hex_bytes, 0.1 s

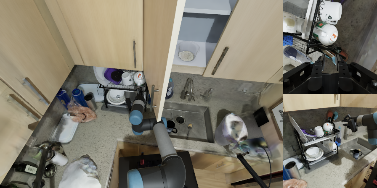R 1 845 659, 12 30 95, -27 -91 32, 25. Camera 1300, 0 80 60, 100 0 0

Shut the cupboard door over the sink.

78890C73671374688EB3F
